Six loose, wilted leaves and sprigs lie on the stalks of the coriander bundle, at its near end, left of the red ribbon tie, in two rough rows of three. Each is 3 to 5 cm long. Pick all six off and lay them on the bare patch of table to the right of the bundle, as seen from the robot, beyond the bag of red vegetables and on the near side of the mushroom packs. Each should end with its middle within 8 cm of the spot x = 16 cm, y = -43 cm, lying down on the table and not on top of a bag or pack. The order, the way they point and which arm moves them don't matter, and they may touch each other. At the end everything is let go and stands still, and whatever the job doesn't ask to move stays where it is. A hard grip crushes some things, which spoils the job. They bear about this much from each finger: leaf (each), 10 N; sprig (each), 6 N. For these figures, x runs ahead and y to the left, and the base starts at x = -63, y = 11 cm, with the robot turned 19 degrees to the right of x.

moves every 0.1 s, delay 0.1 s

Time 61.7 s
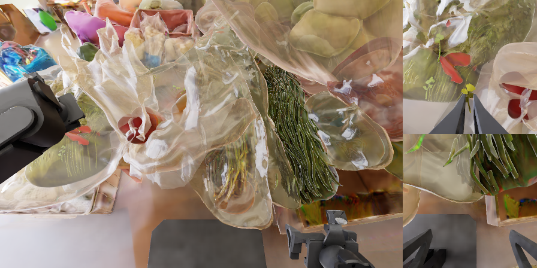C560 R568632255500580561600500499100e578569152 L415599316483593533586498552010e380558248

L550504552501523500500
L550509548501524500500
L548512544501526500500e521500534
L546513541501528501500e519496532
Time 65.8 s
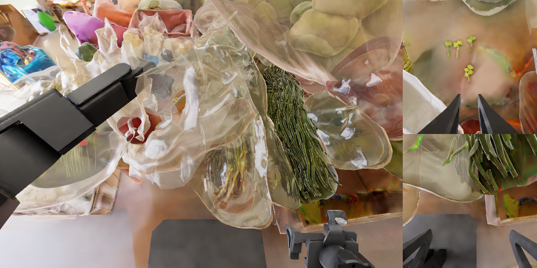C560 R568632255500580561600500499100e578569152 L466616361521590538589499454024e408564282

L453461464500482500500e462498462
L454478455499485500500e464501456
L453482454499487499500
L447480457499486500500
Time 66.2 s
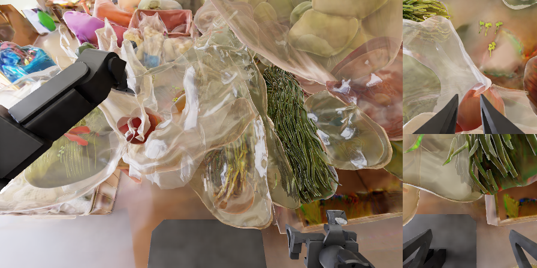C560 R568632255500580561600500499100e578569152 L446604347511591540597498478028e392562268

L447480457499484501500
L451487453498486501500
L453491451498489500500
L451496449499489501500
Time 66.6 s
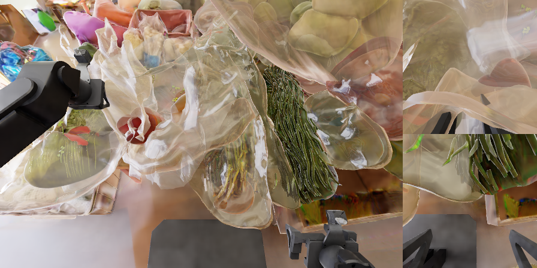C560 R568632255500580561600500499100e578569152 L424600330502593538600497502028e379555251

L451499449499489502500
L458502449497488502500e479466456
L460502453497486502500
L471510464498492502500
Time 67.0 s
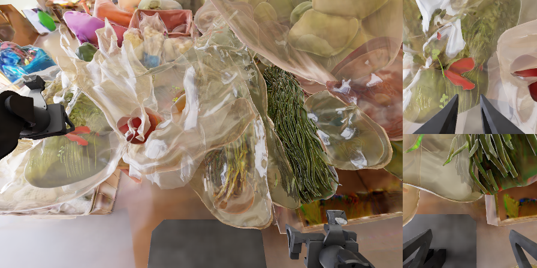C560 R568632255500580561600500499100e578569152 L405602310494594535597498523028e370545232

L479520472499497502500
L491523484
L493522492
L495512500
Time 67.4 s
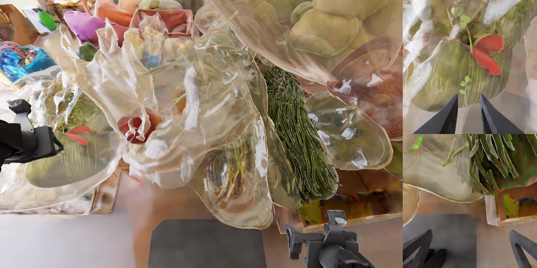C560 R568632255500580561600500499100e578569152 L398609301490594534596500528028e368542223

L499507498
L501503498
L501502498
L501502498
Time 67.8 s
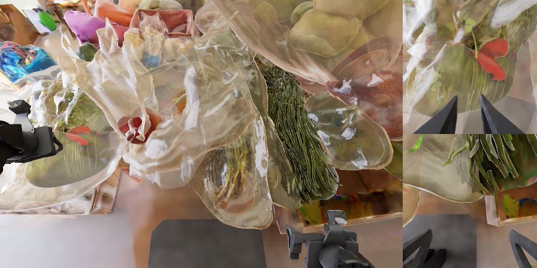C560 R568632255500580561600500499100e578569152 L397611302490593534596500529028e368542223

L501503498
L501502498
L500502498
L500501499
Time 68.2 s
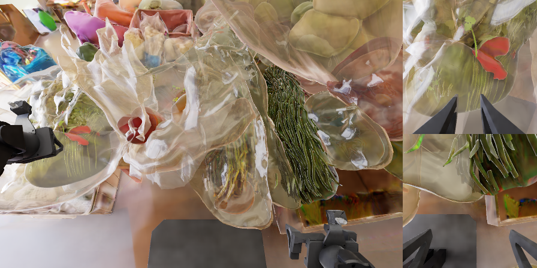C560 R568632255500580561600500499100e578569152 L397611302490594534596500529028e368543223

hold
L493497499500497500500
L485494499500493500500
L474495500500489500500
L467494503501486501500
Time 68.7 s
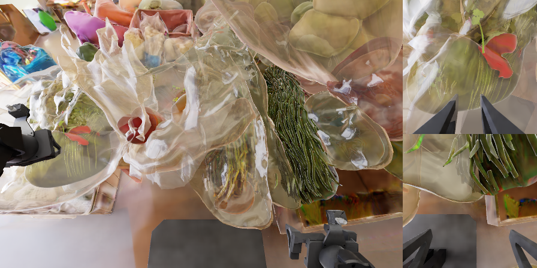C560 R568632255500580561600500499100e578569152 L396612300489594532595500532028e368543223

L469498501500488501500
L477500502501492501500
L486499501501495501500
L494497502
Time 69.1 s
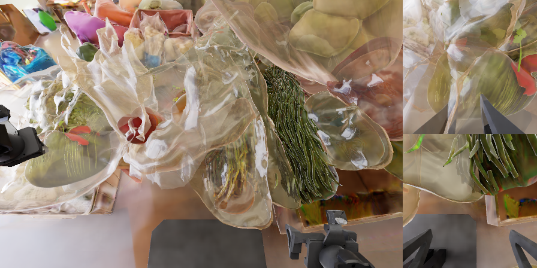C560 R568632255500580561600500499100e578569152 L385613300483594530589501546028e368542221

L498496502
L499496502
L499496502
L499496502
L499497502
